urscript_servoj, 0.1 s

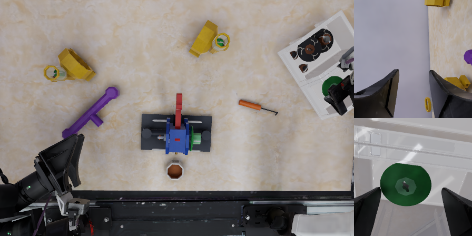R joints -26 122 95 -54 -22 -68, 403 -468 40, 29 28 -92, 69 -73 0, 89. L joints 18 52 21 11 76 102, 281 234 203, 52 -85 -11, -19 1 -98, 45. Camera 401 23 783, -11 -3 -99, 0 -100 3
servoj([-0.4600, 2.1229, 1.6590, -0.9459, -0.3888, -1.1915]) # right
rq_move(5) # right
servoj([0.3131, 0.9097, 0.3620, 0.1862, 1.3197, 1.7773]) # left
rq_move(129) # left

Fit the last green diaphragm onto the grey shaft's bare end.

servoj([-0.4456, 2.1304, 1.6237, -0.9144, -0.4059, -1.2016]) # right
rq_move(2) # right
rq_move(127) # left
